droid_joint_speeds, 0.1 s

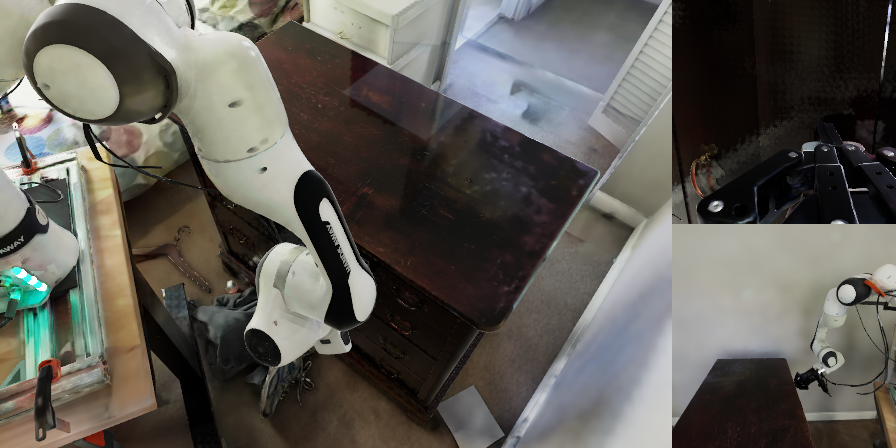R joints -17 56 -14 -113 116 119 -70, 563 -171 -75, 71 43 -55, 48 26 83, 2. Camera 331 -572 771, 21 52 -83, 93 -38 0

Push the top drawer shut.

[-0.10, -0.16, -0.08, -0.23, -0.11, -0.09, -0.06, 0.51]
